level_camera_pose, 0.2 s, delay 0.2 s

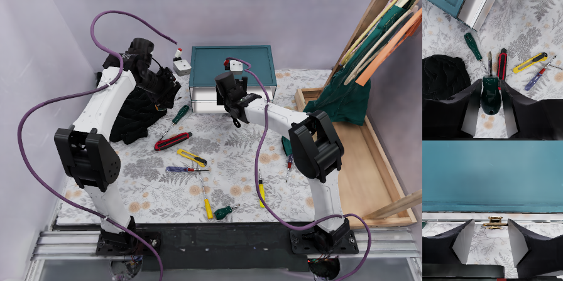R 53 725 643, 1 48 88, 100 0 -1, 57. L -160 642 548, 47 81 34, 52 5 -85, 29. Camera 853, -3 85 52, 100 3 0
R513681411501548588600500499057 L460661387547581534552505415029

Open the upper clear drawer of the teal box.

R514681411501547589600500498012 L460661387547581534552505415000
